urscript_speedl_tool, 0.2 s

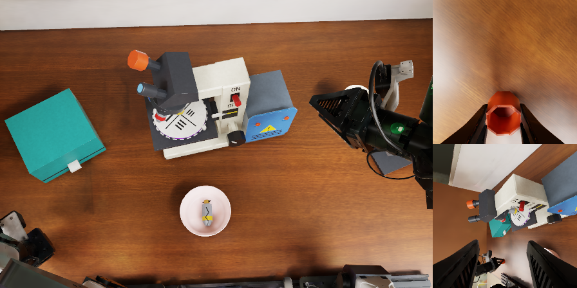R 180 525 273, -71 43 56, 52 85 -1, 49. L -396 863 71, -10 99 13, 76 -1 65, 32. Camera 888, 1 93 37, 100 -1 0

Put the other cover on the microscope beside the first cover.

speedl(in_tool([-0.069, -0.077, 0.089, -0.19, -0.48, 0.21]), a=5) # right
rq_move(120) # right
speedl(in_tool([0.000, 0.000, 0.000, 0.00, 0.00, 0.00]), a=5) # left
rq_move(188) # left
